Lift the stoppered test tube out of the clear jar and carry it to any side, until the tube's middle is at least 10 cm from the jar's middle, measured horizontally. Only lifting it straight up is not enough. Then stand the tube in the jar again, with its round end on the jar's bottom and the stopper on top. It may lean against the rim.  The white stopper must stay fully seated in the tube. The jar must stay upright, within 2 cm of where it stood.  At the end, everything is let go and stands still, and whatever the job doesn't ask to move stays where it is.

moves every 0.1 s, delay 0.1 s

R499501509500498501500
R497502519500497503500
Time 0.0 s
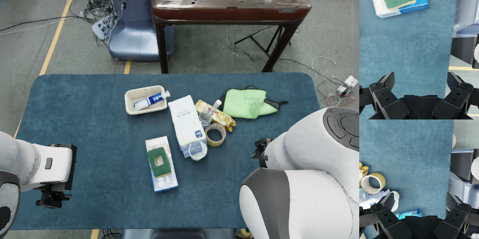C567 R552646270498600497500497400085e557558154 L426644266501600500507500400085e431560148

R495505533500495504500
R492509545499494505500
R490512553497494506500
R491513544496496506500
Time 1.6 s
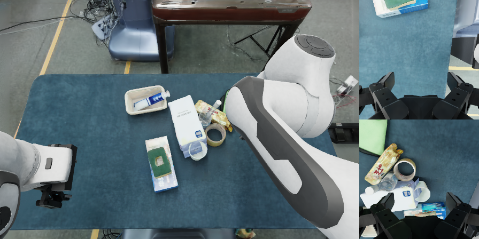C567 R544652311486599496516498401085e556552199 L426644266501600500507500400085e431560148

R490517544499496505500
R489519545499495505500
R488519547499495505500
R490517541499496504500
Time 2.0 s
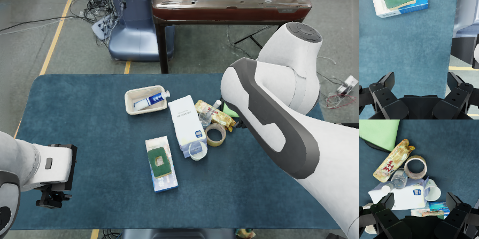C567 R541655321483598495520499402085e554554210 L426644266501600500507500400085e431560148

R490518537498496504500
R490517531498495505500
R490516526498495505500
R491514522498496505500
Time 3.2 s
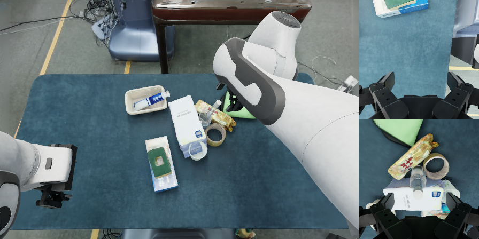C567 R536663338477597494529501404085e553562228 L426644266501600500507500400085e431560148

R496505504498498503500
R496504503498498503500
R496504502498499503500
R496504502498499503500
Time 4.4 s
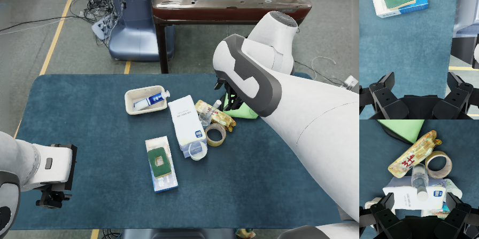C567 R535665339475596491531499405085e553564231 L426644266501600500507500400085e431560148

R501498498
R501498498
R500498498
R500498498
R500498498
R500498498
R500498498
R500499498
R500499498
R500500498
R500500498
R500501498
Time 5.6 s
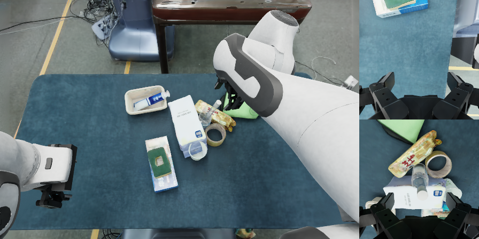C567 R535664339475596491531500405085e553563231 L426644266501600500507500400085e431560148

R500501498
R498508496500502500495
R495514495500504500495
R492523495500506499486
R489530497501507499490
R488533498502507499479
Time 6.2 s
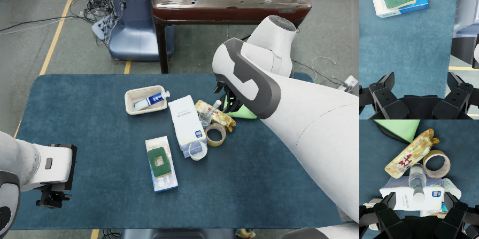C567 R535668337475596490529498404075e552563231 L426644266501600500507500400085e431560148

R487533500502506499488
R490529503502505499478
R492524506501504499489
R494519509501503500481
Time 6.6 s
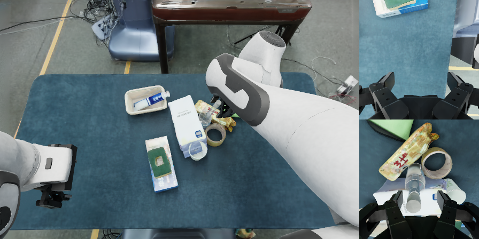C567 R532675334475596492525498403052e552563231 L426644266501600500507500400085e431560148

R495516511501503500491
R496513512502502500486
R497511512502502499494
R497510511502502499495
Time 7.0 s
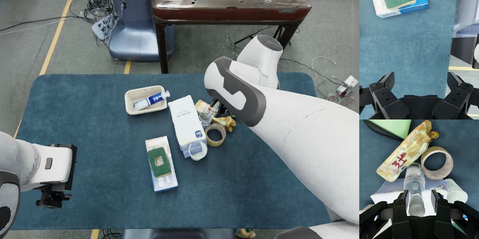C567 R531677334475596492524498403035e551564232 L426644266501600500507500400085e431560148

R497509511
R497509510
R497508509
R498506507
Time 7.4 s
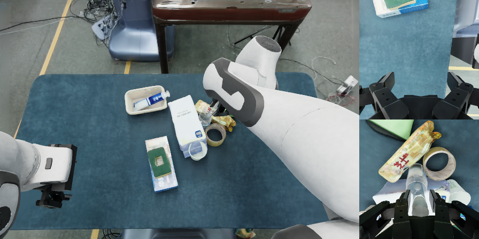C567 R531679336475597493524499403032e551564233 L426644266501600500507500400085e431560148

R499503505
R501500504
R501497504
R501497502500500500468
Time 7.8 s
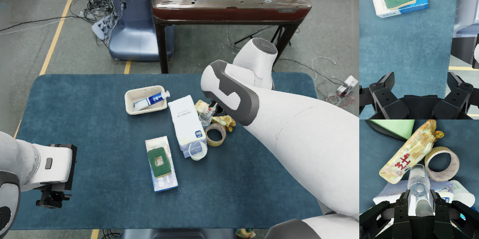C567 R530680336475597494523499403032e551565234 L426644266501600500507500400085e431560148

R502498501500500500468
R502499499499500500470
R502500498499500500481
R501500498499500500481
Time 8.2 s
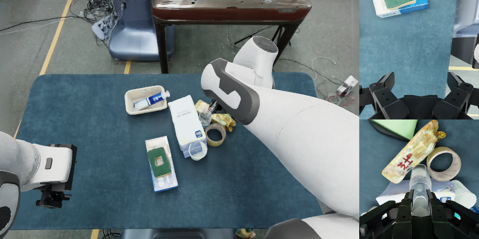C567 R530680338475597494523500403019e551565234 L426644266501600500507500400085e431560148

R501500498499499500481
R501500497
R501500498
hold
hold
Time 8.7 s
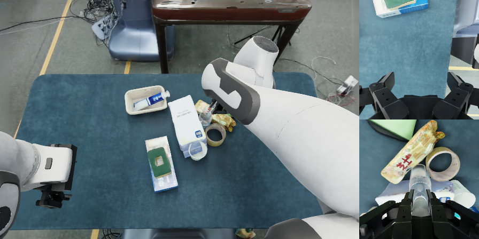C567 R530680337475597494522499403019e551565234 L426644266501600500507500400085e431560148

R500495500
R501490501
R503478503
R505467503
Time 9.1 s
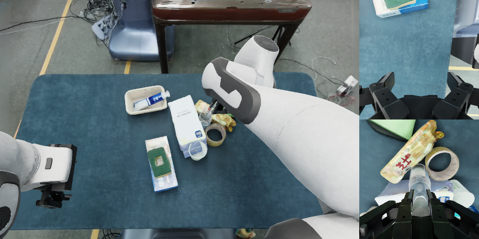C567 R530678337475596493523499403019e551565234 L426644266501600500507500400085e431560148

R506452503
R507440500501500497490
R506431497502500496490
R506428495502500494490
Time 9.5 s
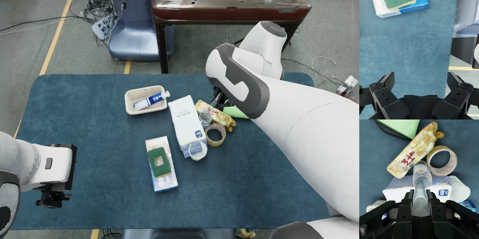C567 R531668340474596492523499403019e551564232 L426644266501600500507500400085e431560148

R504434491502500494490
R503442489501501494490
R504457482501501495490
R506469476501501495490
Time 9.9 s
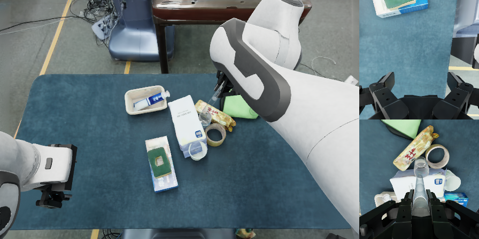C567 R531648339476597494523500403019e552560225 L426644266501600500507500400085e431560148

R510480464501500496490
R512488453500501496490
R511493455500501496490
R512495449501500496490
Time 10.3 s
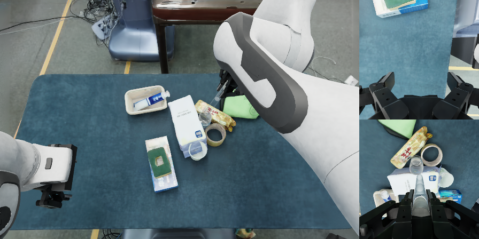C567 R532644333477597493523499403019e553557220 L426644266501600500507500400085e431560148

R512496447502500496490
R512497449502500497490
R512497451503500497490
R512498457504500497490
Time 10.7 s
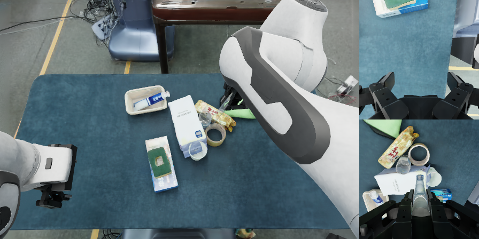C567 R535643320477597491523497403019e554554209 L426644266501600500507500400085e431560148

R511499463504500496490
R510500468504499496490
R509500476504499496490
R509501480504499496490
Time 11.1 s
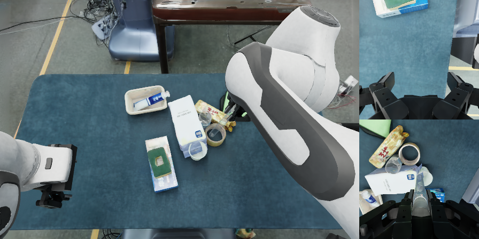C567 R536642312477597491522496403019e555552202 L426644266501600500507500400085e431560148

R509501482504499497490
R509501483504499497490
R509500483504499497490
R509500482504499497490
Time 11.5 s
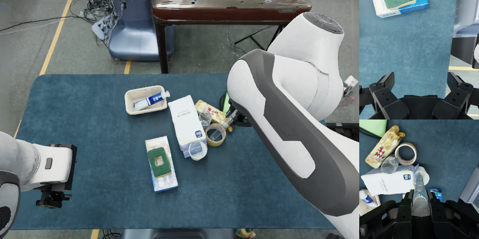C567 R537643310477597491522496403019e556552198 L426644266501600500507500400085e431560148

R509499483504499496490
R509499485505499496490
R508499488505499496490
R508500490504499497490
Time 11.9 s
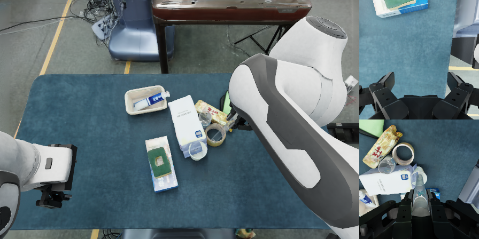C567 R537642308477597491522496403019e556551197 L426644266501600500507500400085e431560148

R508500491504499497490
R508501492504499497490
R508501493504499497490
R506500492503499497490
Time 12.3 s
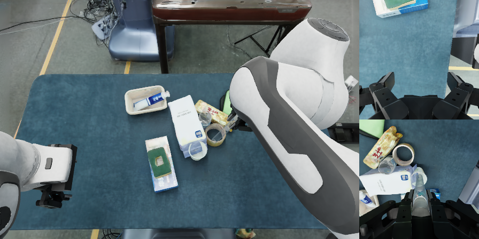C567 R539643307478597493522498402019e556551195 L426644266501600500507500400085e431560148

R504500493502499498490
R501499495
hold
R499501501
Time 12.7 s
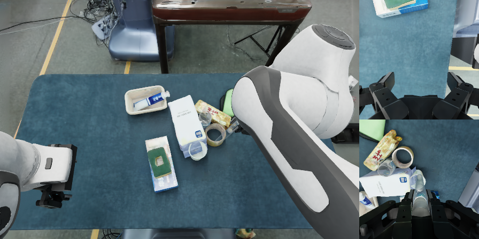C567 R540642305480598495522499403019e557551191 L426644266501600500507500400085e431560148

R499502503
R499502504
R500502504
R500502503
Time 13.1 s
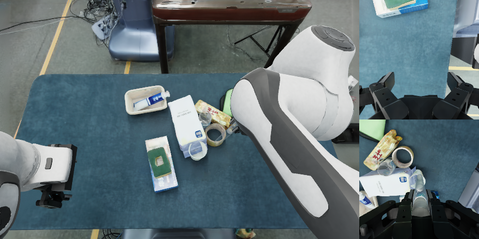C567 R540642304480598495523500403019e556551191 L426644266501600500507500400085e431560148

R500502503
R500502503
R500502503
R500501503
R500501503
R500499503
R500498503
R500498503
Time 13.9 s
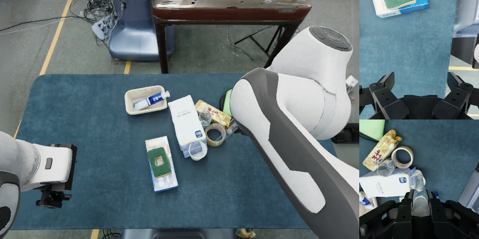C567 R540643305480598495523499403019e556551192 L426644266501600500507500400085e431560148

R500498501
hold
hold
hold
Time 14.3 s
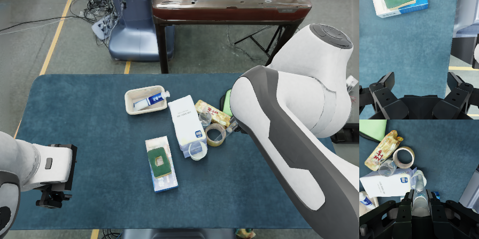C567 R540642306480598495523500403019e556551193 L426644266501600500507500400085e431560148

hold
R499500505
R498500512
R496500527
R493500540
R492501536
R490503541
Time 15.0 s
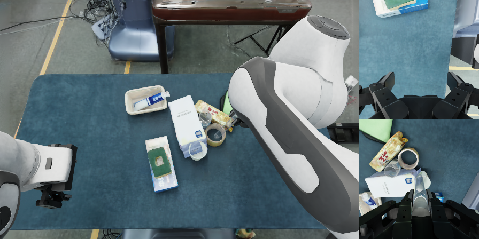C567 R539642313481598496523501403019e556552199 L426644266501600500507500400085e431560148

R488504542
R487502540
R487501538
R487501534
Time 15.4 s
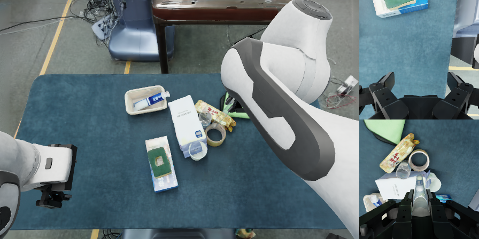C567 R537644323481598496524500403019e554554209 L426644266501600500507500400085e431560148

R487501529
R487500524
R488498516
R489498512499502502490
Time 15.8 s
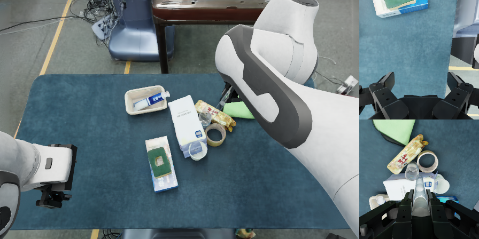C567 R536646332482598495525500403019e553557218 L426644266501600500507500400085e431560148

R489498510499502502490
R489498509499502502490
R489499509499502502490
R489499508499502502490
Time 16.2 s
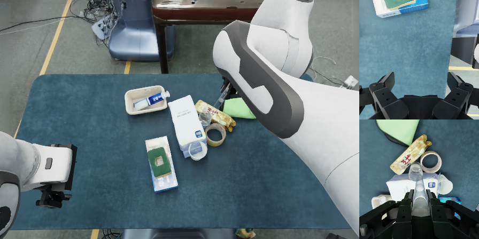C567 R535646335482598495525500403019e553558221 L426644266501600500507500400085e431560148

R489500507499503502490
R490501507499503502490
R490499505499503502490
R490498503499502502490
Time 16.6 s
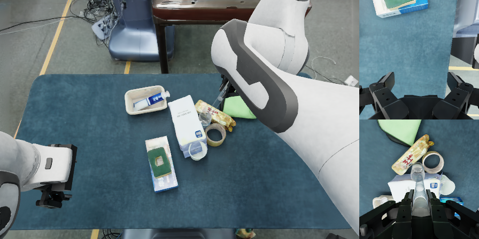C567 R535648337482598495525499403019e552559223 L426644266501600500507500400085e431560148

R490496502499502502490
R491495501500502502490
R491495500500502502490
R491495500499503502490
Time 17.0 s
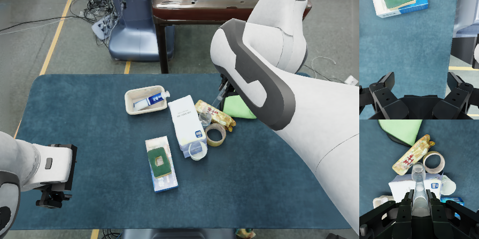C567 R534648338482598495525499403019e552559224 L426644266501600500507500400085e431560148

R492496499499502502490
R494497499
R497498500
hold
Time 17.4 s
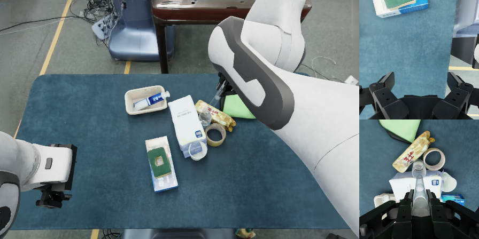C567 R532647338481598494524499403019e552559223 L426644266501600500507500400085e431560148

hold
R502501500
R502501500
hold
hold
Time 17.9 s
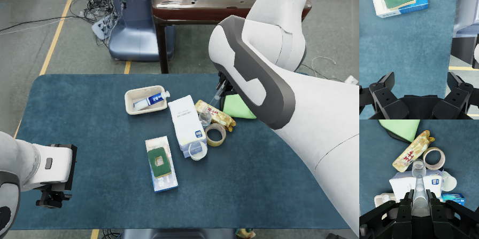C567 R532646338480598494523499403019e552559224 L426644266501600500507500400085e431560148

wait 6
R501502500
R501504499
R500512499
R500519498
R499530498
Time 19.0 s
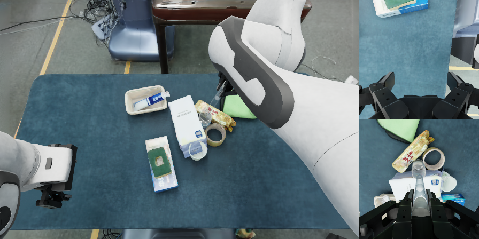C567 R532648337480598493523498403019e552559224 L426644266501600500507500400085e431560148

R499539498
R497545499
R496548498
R495547498
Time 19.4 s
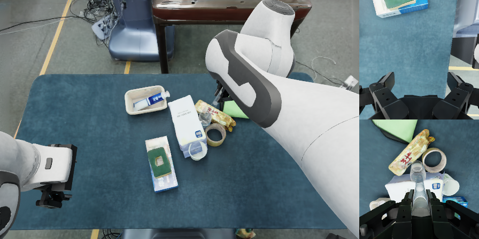C567 R532658337481598493522497403019e551561227 L426644266501600500507500400085e431560148

R495544498503499501490
R495538499503499501490
R495533499503499500490
R496526499503498500490
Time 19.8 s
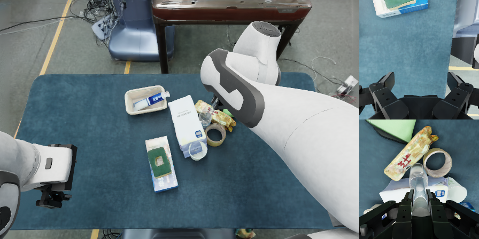C567 R531672337480598493521497402019e550563231 L426644266501600500507500400085e431560148

R495521499503498500490
R495515499503498501490
R496511499503498501490
R497507499503498501490
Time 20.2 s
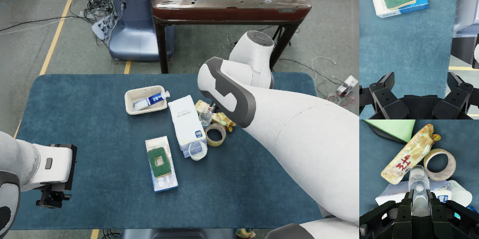C567 R530677337481598493522497402019e550565233 L426644266501600500507500400085e431560148

R498505499503499500490
R498503499503499500529
R498502499503499500529
R498502499503499500529
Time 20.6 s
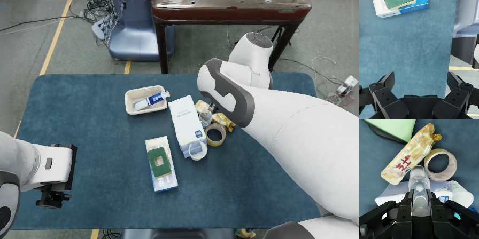C567 R530678337480598493522497402028e550565233 L426644266501600500507500400085e431560148

R498502499502499500520
R498502497502499501508
R499501497
R501500497
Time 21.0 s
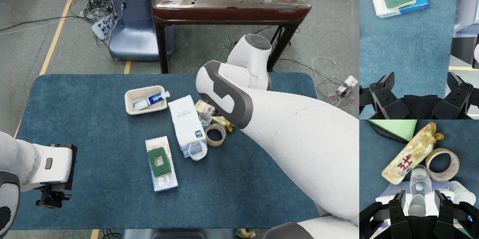C567 R529679337480598495522499403048e550565233 L426644266501600500507500400085e431560148

R502498497
R502496498
R501495498
R500495498
